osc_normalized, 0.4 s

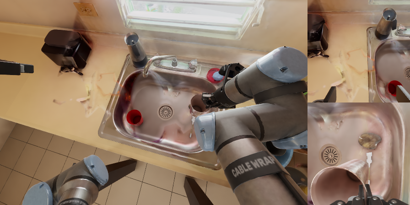R 476 -186 274, -1 21 -98, 0 -98 -21, 6. L 371 364 569, 49 1 -87, 0 -100 -1, 88. Camera 268 -69 823, 29 20 -94, 25 -96 -12

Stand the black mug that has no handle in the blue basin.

[-0.062, -0.615, 0.298, 0.000, 0.000, 0.000, 0.99, 0.000, 0.000, 0.000, 0.000, 0.000, 0.000, -1.00]
